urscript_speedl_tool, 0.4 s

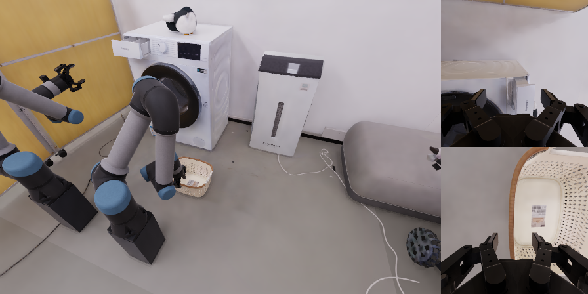R -242 960 718, 7 98 16, 34 -18 92, 54. L -824 432 1099, 41 -14 90, -6 -99 -13, 85. Camera 1142, 0 68 73, 100 0 0

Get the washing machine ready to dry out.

speedl(in_tool([0.007, -0.007, -0.002, 0.00, 0.00, 0.00]), a=5) # right
rq_move(93) # right
speedl(in_tool([0.000, 0.000, 0.000, 0.00, 0.00, 0.00]), a=5) # left
rq_move(0) # left
